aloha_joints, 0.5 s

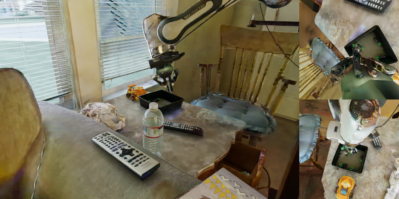R joints -29 73 41 -69 -53 106 74, 656 -63 99, -29 -14 -95, 75 58 -32, 13. Camera 222 786 449, 50 -77 -40, -83 -55 2
[-0.506, 1.270, 0.715, -1.204, -0.921, 1.858, 1.290, 0.15]

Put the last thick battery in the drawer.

[-0.503, 1.275, 0.712, -1.202, -0.921, 1.862, 1.299, 0.00]
